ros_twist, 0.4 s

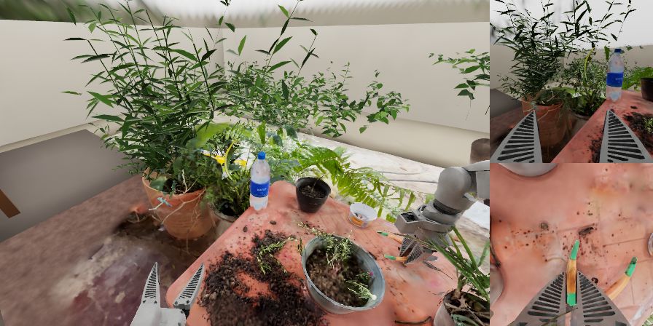R 443 -529 46, 0 0 -100, 100 -4 0, 16. L 357 209 137, 99 0 -14, 0 -100 0, 119. Base. Camera 48 24 685, 84 0 -54, 0 -100 0

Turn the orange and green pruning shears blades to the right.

right_twist: {linear: {x: -0.005, y: -0.037, z: -0.014}, angular: {x: 0.00, y: -0.01, z: -0.44}}
right_gripper: {position: 0.009}
left_twist: {linear: {x: 0.000, y: 0.000, z: 0.000}, angular: {x: 0.00, y: 0.00, z: 0.00}}
left_gripper: {position: 0.119}
cmd_vel: {linear: {x: 0.000, y: 0.000}, angular: {z: 0.000}}
